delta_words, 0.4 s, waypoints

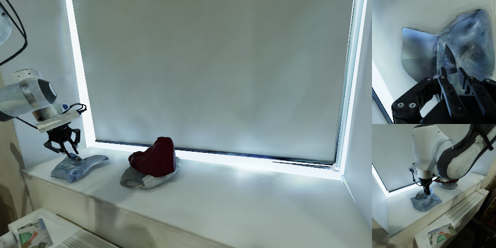R -494 256 730, 19 96 20, -69 28 -67, 26. Camera 339, -1 21 98, 100 5 0

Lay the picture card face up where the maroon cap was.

R left 14 up 23 near 73 tipnear 4 ccw 1 tipleft 3
